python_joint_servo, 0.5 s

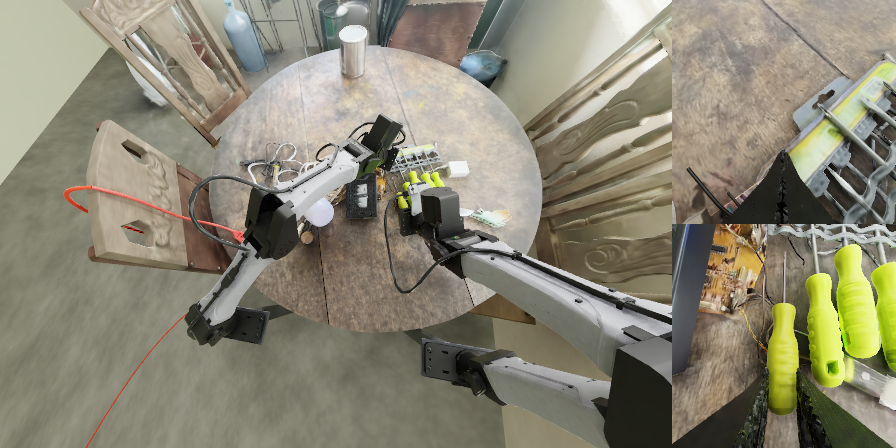R joints 24 97 43 5 2 3, 373 -151 37, 62 23 -75, 35 -94 0, 21. L joints -37 158 143 -29 -11 -11, 574 -75 44, 67 -27 -69, -37 -93 1, 0. Camera 122 -20 589, 32 12 -94, 14 -99 -8
right.servo_j([0.425, 1.694, 0.754, 0.093, 0.037, 0.050])
right.gripper.move(0.021)
left.servo_j([-0.637, 2.762, 2.488, -0.499, -0.185, -0.184])
left.gripper.move(0.000)

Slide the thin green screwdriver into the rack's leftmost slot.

right.servo_j([0.427, 1.694, 0.750, 0.123, 0.038, 0.052])
right.gripper.move(0.011)
left.servo_j([-0.637, 2.761, 2.472, -0.509, -0.190, -0.189])
